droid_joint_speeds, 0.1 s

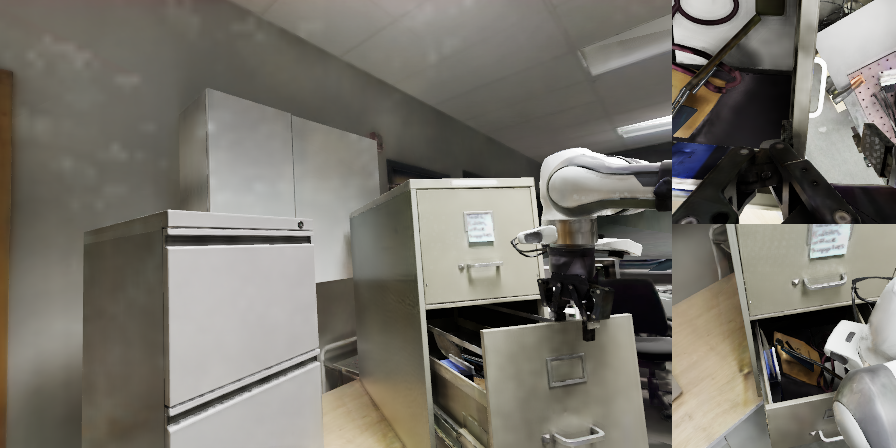R joints -2 -48 -26 -123 -21 82 -84, 225 -253 412, 7 -4 -100, -86 50 -8, 55. Camera 56 522 591, 73 -68 8, -68 -73 -5

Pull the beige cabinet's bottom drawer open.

[-0.10, -0.35, 0.13, -0.16, 0.01, -0.21, 0.02, 0.37]
